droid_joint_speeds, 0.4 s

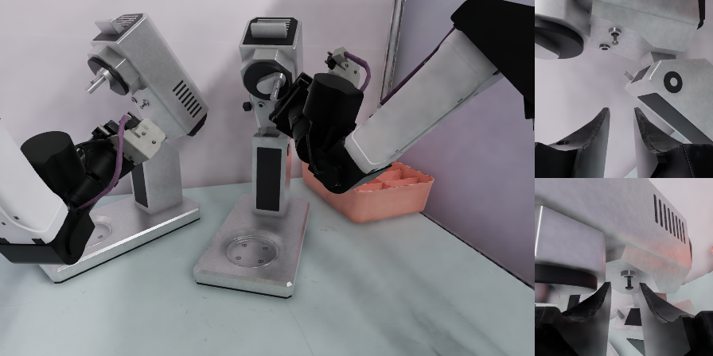R joints 26 108 57 69 35 22, 510 -158 276, 95 -18 26, -3 -85 -52, 25. L joints -17 121 54 87 7 50, 531 153 223, 86 -39 33, -2 -67 -74, 20. Camera -114 55 399, 89 -25 -38, -27 -96 2

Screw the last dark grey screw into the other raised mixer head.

[-0.01, 0.00, -0.01, 0.02, -0.03, 0.00, 0.70, 0.00, 0.00, 0.00, 0.00, 0.00, 0.00, 0.77]
